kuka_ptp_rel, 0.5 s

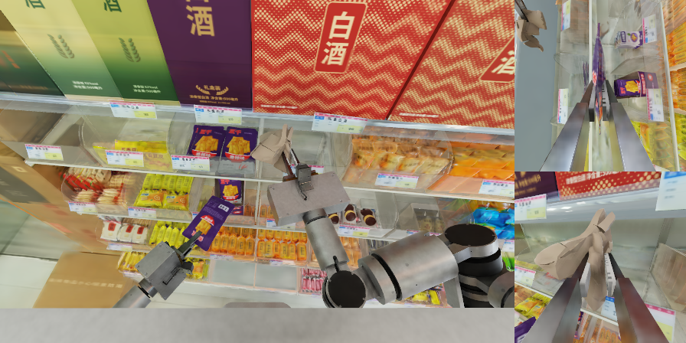R joints 139 -91 -20 96 -44 -94 -80, 442 -72 475, 97 25 3, 25 -97 0, 13. L joints -65 -68 149 -97 126 34 -36, 325 156 284, 81 -57 -12, -14 1 -99, 6. Torso joints 335. Base. Camera 84 2 906, 59 0 -81, 0 -100 0

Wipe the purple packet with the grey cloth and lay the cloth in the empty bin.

R: PTP_REL {A1 2.29, A2 1.53, A3 -5.78, A4 1.98, A5 0.48, A6 16.51, A7 3.90}
R: GRIP(0.0)
L: GRIP(0.0)
SET_base({forward 0.0, left 0.1, turn_left -0.05})
